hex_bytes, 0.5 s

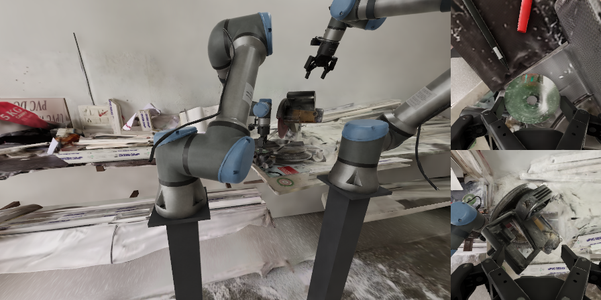R 466 -107 925, -8 89 46, 98 0 18, 87. L 235 314 999, -1 100 1, 41 0 91, 87. Camera 312, 0 29 96, 100 1 0

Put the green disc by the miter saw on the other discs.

8008008008008008000067FD7FB7FC8027F9800202
